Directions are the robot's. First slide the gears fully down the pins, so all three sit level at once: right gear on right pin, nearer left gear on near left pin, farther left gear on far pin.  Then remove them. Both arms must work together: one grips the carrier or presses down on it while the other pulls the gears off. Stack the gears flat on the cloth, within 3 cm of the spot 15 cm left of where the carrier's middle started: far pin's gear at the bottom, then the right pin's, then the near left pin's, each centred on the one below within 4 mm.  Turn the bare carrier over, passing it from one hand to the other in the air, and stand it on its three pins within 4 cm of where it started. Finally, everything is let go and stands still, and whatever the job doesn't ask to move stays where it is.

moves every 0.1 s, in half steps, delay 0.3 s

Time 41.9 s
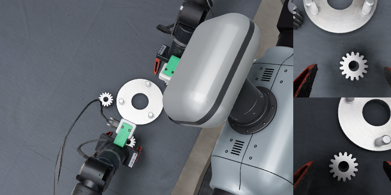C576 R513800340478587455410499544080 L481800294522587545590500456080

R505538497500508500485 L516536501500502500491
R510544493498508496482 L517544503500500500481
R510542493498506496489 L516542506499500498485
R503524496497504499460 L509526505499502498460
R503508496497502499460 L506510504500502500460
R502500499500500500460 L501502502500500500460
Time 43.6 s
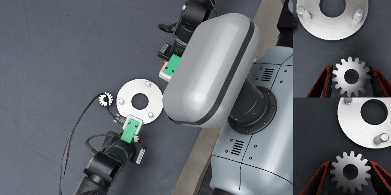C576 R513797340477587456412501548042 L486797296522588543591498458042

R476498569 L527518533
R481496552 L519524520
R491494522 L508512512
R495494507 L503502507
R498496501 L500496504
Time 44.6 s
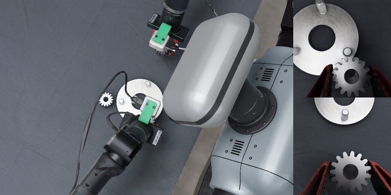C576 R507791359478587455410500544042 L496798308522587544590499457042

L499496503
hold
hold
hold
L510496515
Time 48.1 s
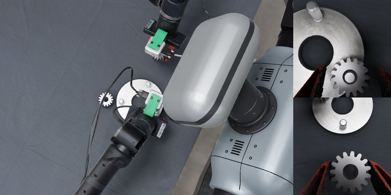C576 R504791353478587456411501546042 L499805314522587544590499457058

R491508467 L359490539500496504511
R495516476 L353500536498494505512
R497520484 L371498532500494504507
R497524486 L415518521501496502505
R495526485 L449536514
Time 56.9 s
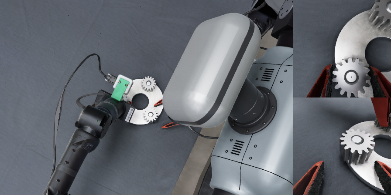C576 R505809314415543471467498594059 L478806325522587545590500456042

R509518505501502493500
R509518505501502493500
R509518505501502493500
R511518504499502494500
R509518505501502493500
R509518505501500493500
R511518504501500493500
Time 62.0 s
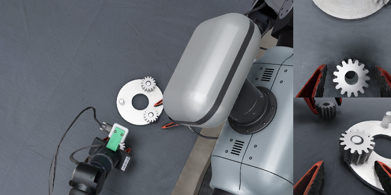C576 R505809314415543471467498594059 L476807292522586546590501456057

R509518505501500493500 L512440530
R509518505501500493500 L519448557
R509518505501500493500 L541468598
R509518505501500493500 L558484623504506503500
R509518505501500493500 L569492638503508501500
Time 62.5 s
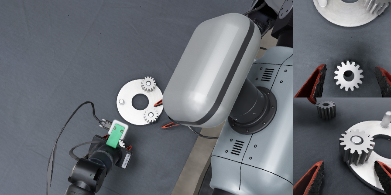C576 R505809314415543471467499594059 L477800294522587544591498458058

R509518505501502493500 L573494642503510501500
R509518505501502493500 L568494631503508501500
R509518505501500493500 L565494615502506499500
R509518505501500493500 L546518582
R509518505501502493500 L531542554
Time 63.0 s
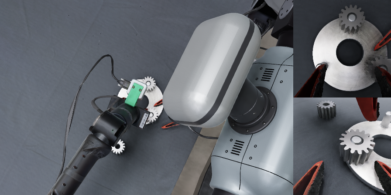C576 R505809314415543471467498594059 L489797322522587544590499457058

R509518505501502493500 L522552527
R509518505499502494500 L520552515
R509518505499502494500 L514530506499502498460
R509518505501500493500 L512514501499502498460
R509518505501500493500 L503504501500500500460
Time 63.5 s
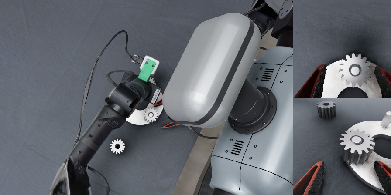C576 R505809314415543471467498594059 L495804337522587545589501455058

R509518505501500493500 L500504500500500500460
R509518505501502493500 L500504500500500500460
R509518505501502493500 L498504501500500500460
R511518504501500493500 L500486500
R511518504501500493500 L500468500
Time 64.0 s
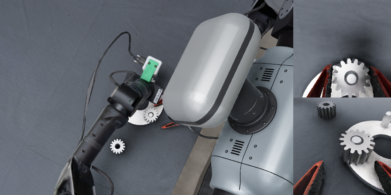C576 R505809314415543471467499594059 L497806338523587544589500454042

R509518505501502493500 L500448500
R509518505501502493500 L496432502
R509518505501502493500 L490438489
R509518505501502493500 L482448476
R509518505501502493500 L465470437
R509518505501502493500 L447484410
R509518505501502493500 L433494381498496501490
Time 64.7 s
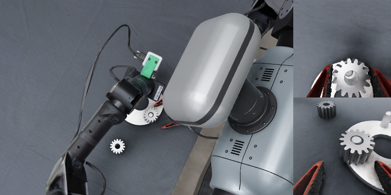C576 R505809314415543471467498594059 L497796337523587544589499454042

R510518506501502493500 L426494369498494501490
R509518505501502493500 L423494364498492501490
R511518504501502493500 L422494362498492501490
R509518505501500493500 L430494374498492501490
R509518505501500493500 L436492387498492501490
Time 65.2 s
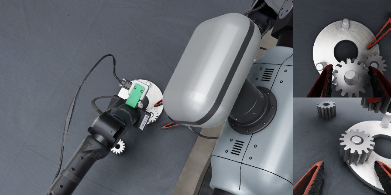C576 R505809314415543471467498594059 L487793315524586545588500453042

R510518506501502493500 L456504419498494501490
R510518506499502494500 L471514445500494500490
R509518505499502494500 L492520479
R509518505501500493500 L503524496
R510518506501500493500 L507514505
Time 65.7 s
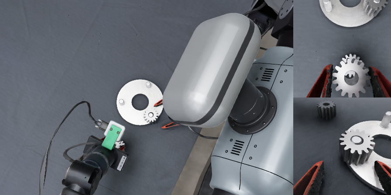C576 R505809314415543471467499594059 L473794290521587545590501456042

R510518506501500493500 L509502505
R511518504501502493500 L506496504
R511518504501502493500 L504496503
R509518505501502493500 L504496503
R510518506501502493500 L504494503
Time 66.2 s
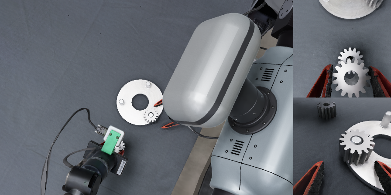C576 R505809314415543470467499594059 L473798289521587545590500457042

R509518505501500493500 L503496501
R511518504501502493500
R509518505501502493500 L506504508
R509518505501502493500 L511510514
R510518506501502493500 L515516517
R509518505501502493500 L515520513
R511518504501500493500 L513520505
R511518504501502493500 L511518499
R509518505501502493500 L507512497497500499517
R510518506501502493500 L503508496497500499517
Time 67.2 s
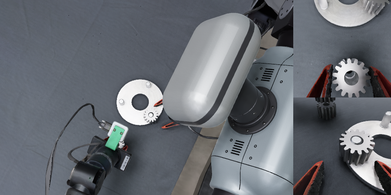C576 R505809314415543471467499594059 L476799292521586546590501456042

R511518504501502493500 L501504497497500499514
R511518504501502493500 L499506498
R510518506501502493500 L499482498
R509518505501500493500 L502458499498498501500
R509518505501500493500 L515456517501488502500
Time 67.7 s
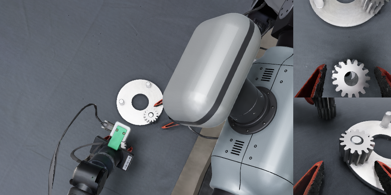C576 R505809314415543471467498594059 L477801292522586546589501455057

R510518506501502493500 L534468533501480502500
R509518505499502494500 L564492558501472502500
R509518505499502494500 L589506577502464499500
R509518505501500493500 L605512580503470496500
R512518506501500493500 L606512576503476496500
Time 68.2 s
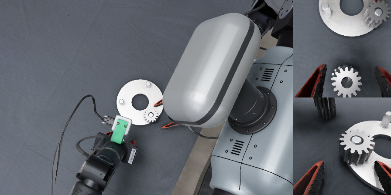C576 R505809314415543471467498594059 L479795296514587547595501470057

R510518506501500493500 L578530556503486496500
R509518505501500493500 L557550539502496495500
R511518504501502493500 L527558518
R510518506501502493500 L514552511
R509518505501502493500 L509528505499500498460
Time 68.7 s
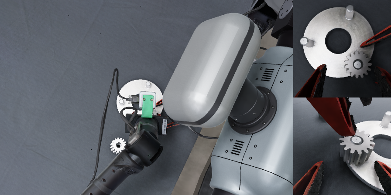C576 R505809314415543471467499594059 L496798313501586551600502495057

R509518505501502493500 L506512499499500498460
R512518506501502493500 L501506497498500501460
R509518505501502493500 L498506496498500501460
R509518505501502493500 L499504498498500501460
R511518504501502493500 L498504496498498501460
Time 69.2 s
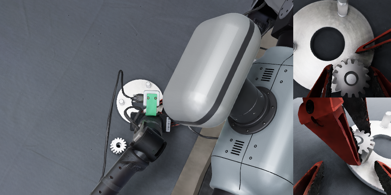C576 R505809314415543471467499594059 L498806315503586551600500495042

R511518504501502493500 L499486498
R512518506501500493500 L499468498
R510518506501500493500 L497448499
R510518506501502493500 L496434502
R509518509501502493500 L493422499502506504490
R509518509501502493500 L489416496504508503490
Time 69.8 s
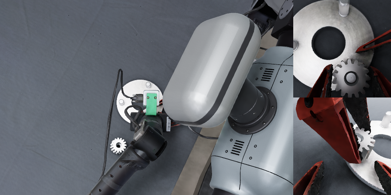C576 R505809313415543470466499594059 L498804314502587549600499497042

R509490509501502493500 L465434479504516505490
R509462509501502493500 L443458456504524505490
R494440514507494492500 L411478421502528504490
R474420515512482492500 L392484401500532504490
R451434522516472488500 L385488400497524504490
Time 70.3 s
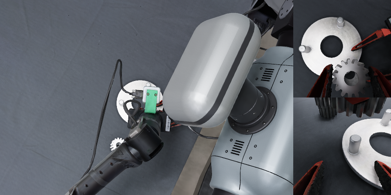C576 R507808314417547471467500594059 L497789311508587549599499487042

R441458529521464483500 L392488410497518504490
R424472541531456476500 L424498439499510503490
R414474546535450472500 L449510460501502502490
R405470546536448474506 L483518488
R407470538533448473506 L502522504
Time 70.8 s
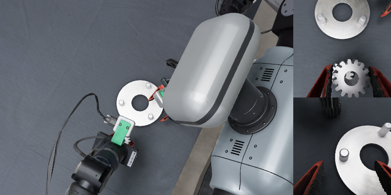C576 R502801318437568461446497584059 L478787292521587545591500458042

R423476529527458478505 L508512507
R434480519521466483500 L508502507
R458504509513476489500 L504496505
R468518502509484496500 L503494505
R488516497504492498500 L504494505
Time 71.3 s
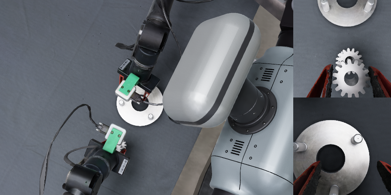C576 R485798329477591466415499553066 L475791289522587544590500456042

R494502492 L504494505
R497496495 L502496504
R496496495
R496496495
R496496495
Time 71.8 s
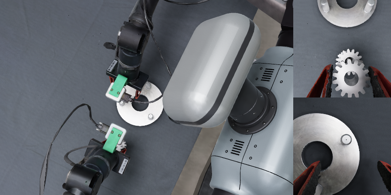C576 R481801331486594469411501545066 L475791289522587545590500456042

R496496495
R496496497
R497496499
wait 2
R500524496 L505506506
R502548490 L511514513
R506556490501500497492 L513518514
R506548495501500497492 L516522510
R502526499 L512522503
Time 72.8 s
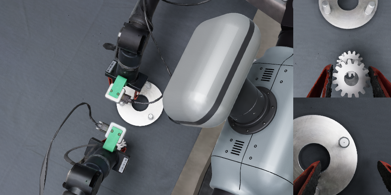C576 R480803330484594469410499544066 L475791290521586546590501457042

R501510502 L513520498
R500504500500502500460 L509514496497502499517
R500504500500502500460 L506510495497500499517
R501502502500500500460 L505506496497500499515
R501502502500500500460 L502506495
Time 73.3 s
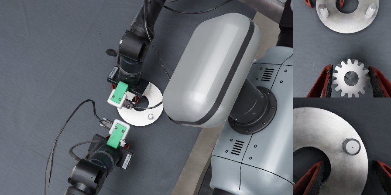C576 R481810329485594469410499544052 L477794292522586546590501456042

R501504502499502498460 L502506495
L502506495
L500506496
R500486500487504506490 L501478497
R499468498477508511490 L501450497
R502442499458514518490 L504430503521490492506
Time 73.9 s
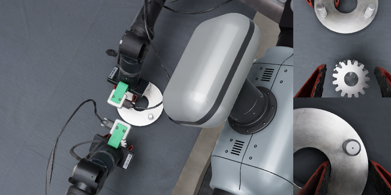C576 R481810329485594469410499544044 L478794293522586545590501456058

R502420495445518524490 L509426505540478485506
R503412496441520524490 L514436491548468475500
R507414497439520521490 L522444485552466466500
R510416488435518516490 L529452482551468459500
R510416480434516514490 L534458479550472456500
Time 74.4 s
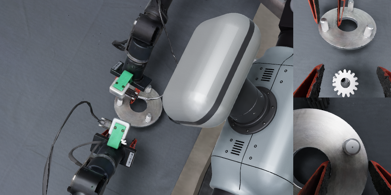C576 R480799326468576444415503553044 L480781295524574563593499464063

R511420472433516513490 L542462482550480451500
R515420466430512512490 L546466484549484450500
R517426461429508510490 L548472488550488447500
R513430463428508508490 L551474491553494448500
R512436461433506508490 L556480495552500455500
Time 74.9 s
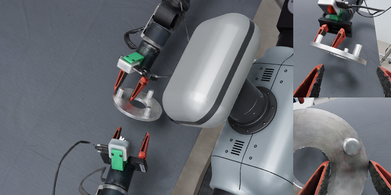C576 R481781322448530420422523559044 L489764295526523594595478479063

R514440455437502508490 L554480501549500454500
R509450464450500507490 L546486502536502465500
R506460471463500507490 L535494503525504474500
R501470484479500503490 L519496502514502489500
R500476491490498503490 L511502504505500496500
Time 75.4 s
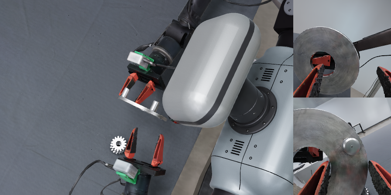C576 R485768314442482420424547545044 L498756294520470593583454467063

R499478498495498503490
R499478498495498503490
R499478498495500503490
R497478499495500503490
R499480498495498503490
